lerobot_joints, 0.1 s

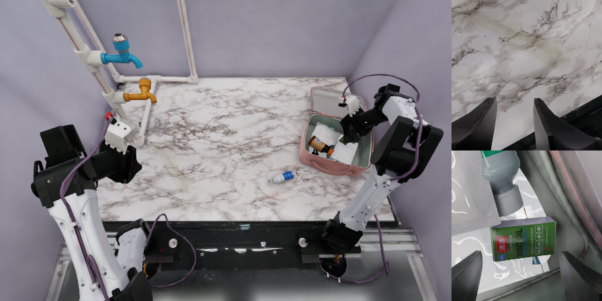R joints -26 120 95 -54 -21 -65, 401 -464 63, 31 26 -92, 66 -75 1, 67. L joints 25 48 68 -75 39 42, 181 298 264, 66 -37 -65, -49 -87 0, 32. Camera -110 44 852, 49 -1 -87, -1 -100 0
{"right_j1.pos": -26.4, "right_j2.pos": 120.1, "right_j3.pos": 94.9, "right_j4.pos": -54.4, "right_j5.pos": -21.4, "right_j6.pos": -65.4, "right_grip.pos": 75, "left_j1.pos": 25.2, "left_j2.pos": 48.0, "left_j3.pos": 67.6, "left_j4.pos": -74.6, "left_j5.pos": 39.2, "left_j6.pos": 42.4, "left_grip.pos": 36}

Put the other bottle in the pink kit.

{"right_j1.pos": -26.1, "right_j2.pos": 120.4, "right_j3.pos": 93.8, "right_j4.pos": -54.0, "right_j5.pos": -22.9, "right_j6.pos": -66.5, "right_grip.pos": 74, "left_j1.pos": 25.2, "left_j2.pos": 48.0, "left_j3.pos": 67.6, "left_j4.pos": -74.6, "left_j5.pos": 39.2, "left_j6.pos": 42.4, "left_grip.pos": 35}
